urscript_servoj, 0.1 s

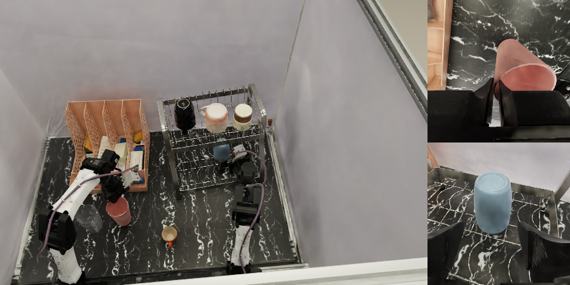R joints -12 114 49 61 -33 -3, 506 -317 120, 93 37 -6, 37 -93 1, 88. L joints -21 108 96 -74 13 47, 321 162 143, 1 -24 -97, -94 -34 8, 5. Camera -320 -183 1419, 57 -5 -82, -8 -100 0
servoj([-0.2088, 1.9963, 0.8608, 1.0647, -0.5840, -0.0438]) # right
rq_move(2) # right
servoj([-0.3607, 1.8801, 1.6813, -1.2843, 0.2269, 0.8199]) # left
rq_move(240) # left

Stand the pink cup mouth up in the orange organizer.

servoj([-0.1736, 2.0793, 0.9578, 1.0551, -0.5482, -0.0328]) # right
rq_move(0) # right
servoj([-0.3652, 1.8714, 1.6383, -1.2390, 0.2159, 0.8013]) # left
rq_move(255) # left
